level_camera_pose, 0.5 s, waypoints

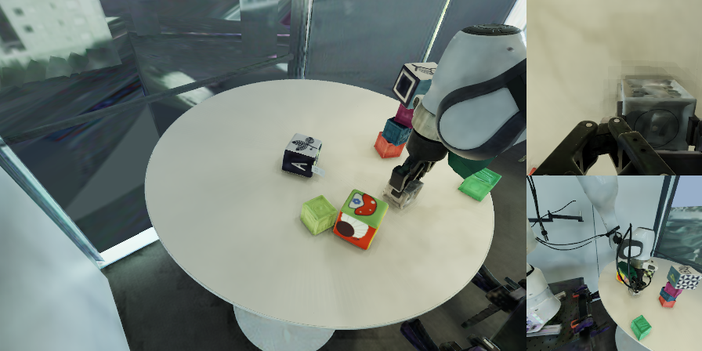R 329 480 430, 1 100 0, -82 0 -57, 50. Camera 523, 0 71 70, 100 0 0
R582620357501600500418500443050

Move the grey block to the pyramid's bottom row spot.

R582622357501600500418500443010
